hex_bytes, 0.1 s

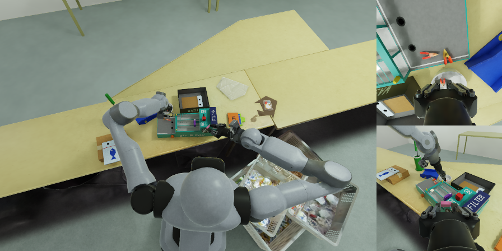R 118 1050 537, -62 58 52, 65 1 76, 30. L -149 1227 768, 6 92 39, -98 -1 17, 16. Camera 1249, 0 89 46, 100 0 0

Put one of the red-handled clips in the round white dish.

800800800800800800FFF8008008007FA80C7FBAAB
